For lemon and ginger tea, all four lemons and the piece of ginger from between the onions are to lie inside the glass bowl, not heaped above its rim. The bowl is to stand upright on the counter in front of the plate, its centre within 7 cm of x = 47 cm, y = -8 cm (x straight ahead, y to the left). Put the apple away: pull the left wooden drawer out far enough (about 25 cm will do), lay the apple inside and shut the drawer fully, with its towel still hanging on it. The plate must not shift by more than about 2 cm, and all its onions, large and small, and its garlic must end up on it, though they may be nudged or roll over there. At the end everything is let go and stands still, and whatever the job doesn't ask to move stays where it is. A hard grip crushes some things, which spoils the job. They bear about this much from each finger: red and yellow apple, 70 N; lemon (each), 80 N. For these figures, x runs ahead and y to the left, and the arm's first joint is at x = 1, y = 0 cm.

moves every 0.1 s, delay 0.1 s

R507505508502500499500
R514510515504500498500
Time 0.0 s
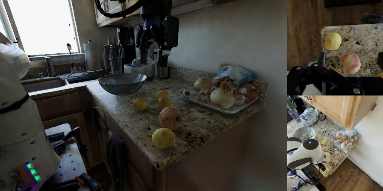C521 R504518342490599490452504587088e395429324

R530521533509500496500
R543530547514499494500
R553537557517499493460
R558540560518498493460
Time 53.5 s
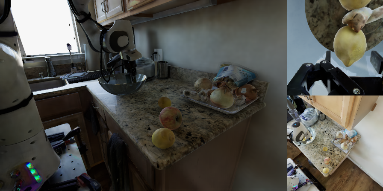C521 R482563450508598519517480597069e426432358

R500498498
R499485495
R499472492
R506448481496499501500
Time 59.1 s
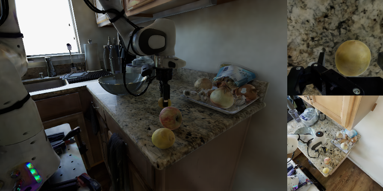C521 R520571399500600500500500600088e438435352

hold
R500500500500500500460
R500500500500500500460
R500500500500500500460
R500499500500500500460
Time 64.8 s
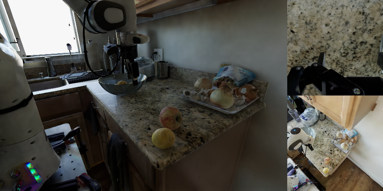C521 R487548401503600507467494594088e402427332

R526507402497497500500
R526507404497497500500
R526507405497497500500
R527507407498497501500
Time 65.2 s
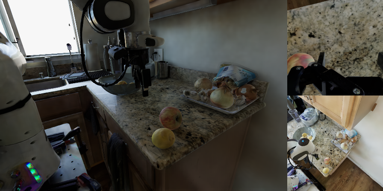C521 R498550372502600503467498594088e400428328

R527507408498497501500
R527507415498497501500
R527507422498497501500
R523506442498497501500
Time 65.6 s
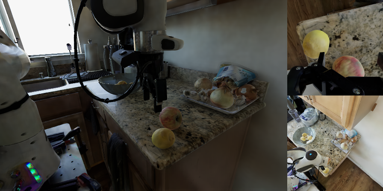C521 R505551348501600502467499594088e402428327

R519505458498497501500
R513504477499496500500
R507502489499496500500
R504501494500497500500
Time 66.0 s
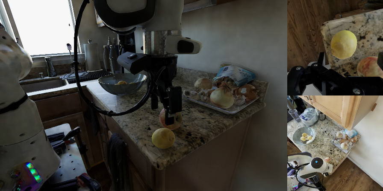C521 R510552336500600500467500594088e406427327

R502500496
R501500496
R501500497
R500500497
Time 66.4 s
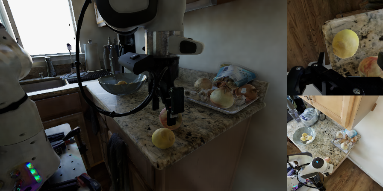C521 R510553335500600500465500594088e407427328

hold
hold
R500500502
R500500503
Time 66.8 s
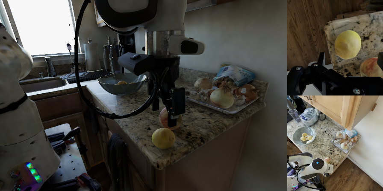C521 R511553334500600500464500593088e407427328

R500501503
R500501502
hold
hold
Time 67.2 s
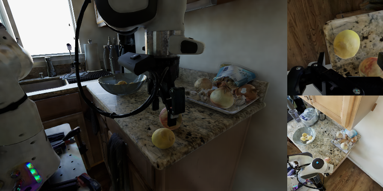C521 R510553335500600500464500593088e407427328

hold
R500512501
R501524501
R501541501
R500554501
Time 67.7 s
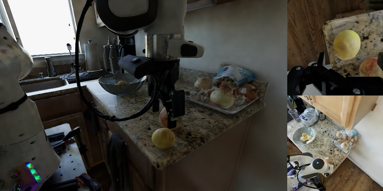C521 R511557335500600501464499593088e411427329

R500551500
R500543500
R501526501
R502512502
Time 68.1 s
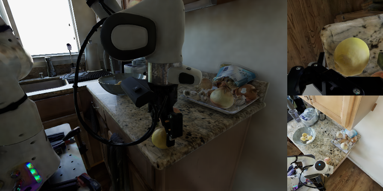C521 R510570334499600500465500594088e420428332

R502503503
R502498503
R502498503
R502498503
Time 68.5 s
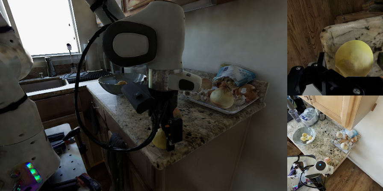C521 R510572334499600500465500594088e423428333

R501498503
R500498502
R499498501
R499498500
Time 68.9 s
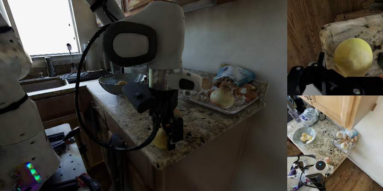C521 R511572335500600500464500593088e423428333

R499498500
R499498500
hold
R498499501
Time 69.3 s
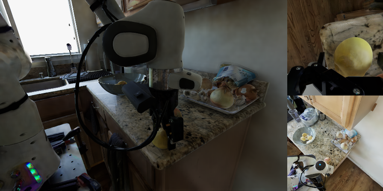C521 R511571335500600500464500593088e423428333

R498500500
R497501500
R498501500
hold
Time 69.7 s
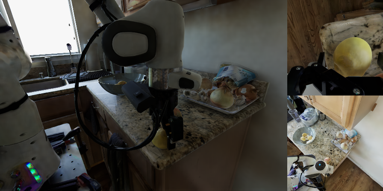C521 R511571335500600500464500593088e422428333

hold
hold
hold
R500500500500500500460
R500500500500500500460
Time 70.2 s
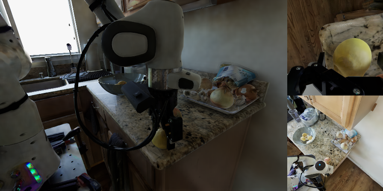C521 R511571335500600500464500593086e422428333

R500500500500500500460
R500499500500500500460
R500499500500500500460
R500499500500500500460
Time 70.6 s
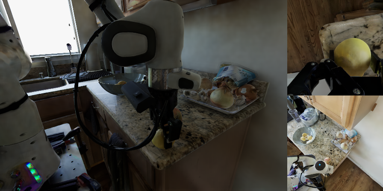C521 R511571335500600500464500593056e422428333

R498489503500500500460
R496477506500499500460
R487460523500496499460
R478445539500494499490
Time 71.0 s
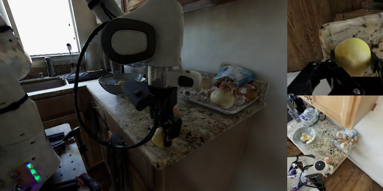C521 R510568337500600501463499593056e417428331

R470440556501491498490
R464440566502490497490
R461448572502488496490
R461456575502487496490
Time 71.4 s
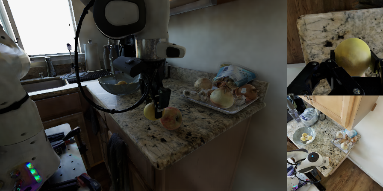C521 R504554353501600503453498588056e403428327

R462464578502486496490
R464469580502486497490
R466472581502485497490
R467473581502485497490
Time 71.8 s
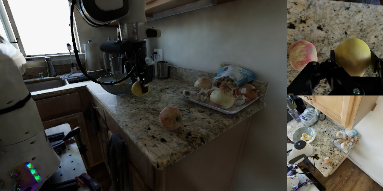C521 R492542380506600508437498577056e392430322

R468475582502484497490
R469476583503484497490
R468483585503485498490
R468490587502485498490
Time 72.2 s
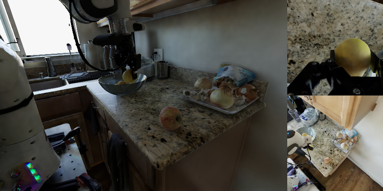C521 R480535404508599513423498564056e392430321

R468504587502486498490
R467517588502487498490
R467539579502488498490
R467556570501489499490
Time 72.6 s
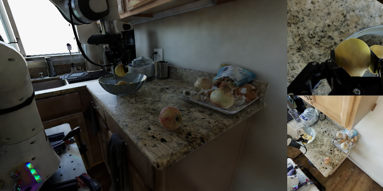C521 R468537427510598517413500550056e397429326

R473567552501492500490
R479572538501495501490
R488560524
R494547515
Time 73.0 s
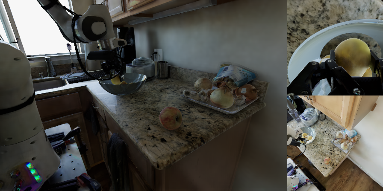C521 R461555438509598519409500542056e406427339

R498529512
R499515510
R499508509500501500517
R499504509500501499517
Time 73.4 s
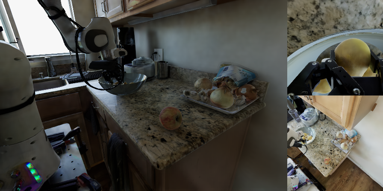C521 R460562438508598519409499542056e411428345

R499504509500501499517
R499504509500501499512
R500504508
R500504507
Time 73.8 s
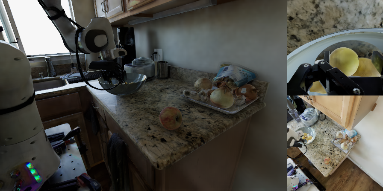C521 R460562439509598519409500541073e411428345

R500504507
R500504507
R501504506
R502503504
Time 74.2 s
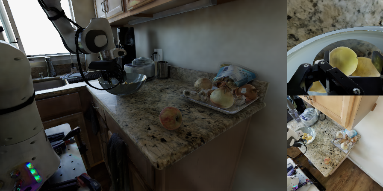C521 R460562440509598519409500542073e412428346

R502502502
R502501500
hold
hold
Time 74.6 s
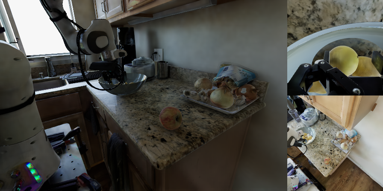C521 R460563441509598519409500542073e412428348

R499499499
R499499499
R499499499
R500499498
R500499498
R500499498
R500499498
R497488499
R494476500
R481459512496496498500
R468445523491493496500
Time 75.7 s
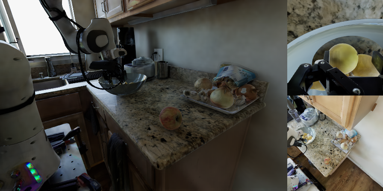C521 R460560442510598519409501541073e410428346

R453442537488489492460
R444444546487486489460
R434460547488483487461
R428473546488481486470
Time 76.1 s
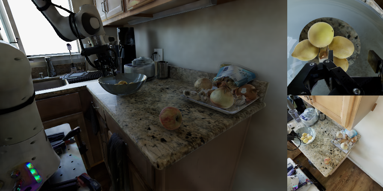C521 R445543454519598511405516527053e405428344

R424496539489479484479
R422513535490478483488
R424533528492477482500
R427546523494477481500
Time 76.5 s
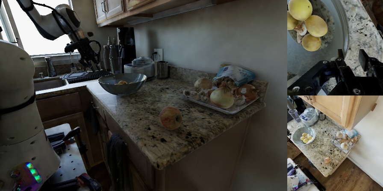C521 R421542465537592510407537502032e405429351

R433559517496477480500
R438567513498477479500
R445575508500479478500
R451579505501480478500
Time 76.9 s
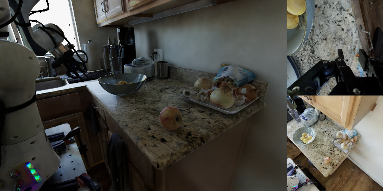C521 R404556467552583521419555481032e407433364

R464585505503483478500
R475590507505485478500
R494586512506488480500
R508580515506491482500
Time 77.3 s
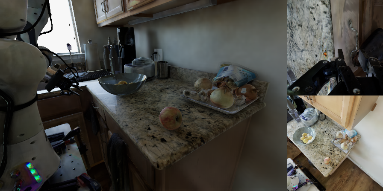C521 R392582467564567539441574469032e406446386

R516561516504496487500
R518542517503499491500
R513521514502500494500
R507507511501501496500
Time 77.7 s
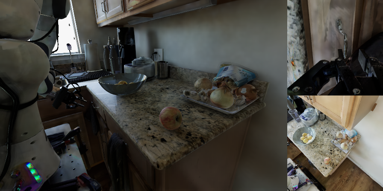C521 R396597470567560543449580469032e404458398

R503500506501501496500
R501498503501500496500
R502499501500500496500
R503500500500500496500
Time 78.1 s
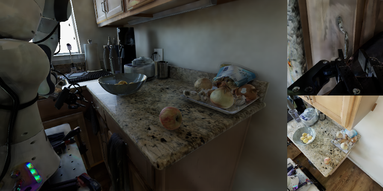C521 R396598472567559544449580470032e404460400

R502500500500500497500
R502501500
R501502500
R501502500
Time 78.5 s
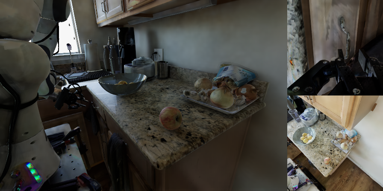C521 R397598472569557545451582470032e403461400

hold
hold
hold
hold
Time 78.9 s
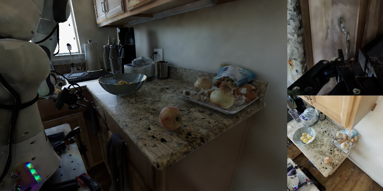C521 R397598472569557544451582470032e403461400

hold
R507506502
R514512506
R522520512
R527526517
R524527518
R519525516
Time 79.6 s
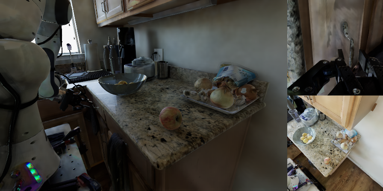C521 R405603475571555543453583470032e404464403

R510518511500499503500
R502511508500498503500
R497506506500498503500
R496504505500498503500
